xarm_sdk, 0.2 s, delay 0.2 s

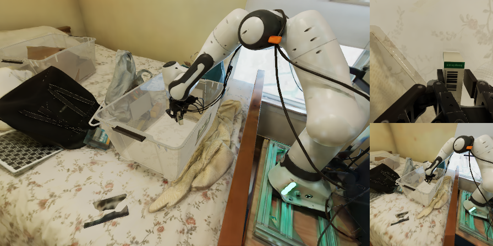R 598 -203 28, -13 -13 -98, 61 77 -18, 32. Camera 225 560 679, 31 -72 -62, -89 -45 7
arm.set_servo_cartesian([597.8, -202.7, 27.7, -169.6, -1.2, 141.4])
arm.set_gripper_position(309)

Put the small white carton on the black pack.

arm.set_servo_cartesian([600.4, -209.9, 28.1, -168.1, 0.0, 142.2])
arm.set_gripper_position(1)
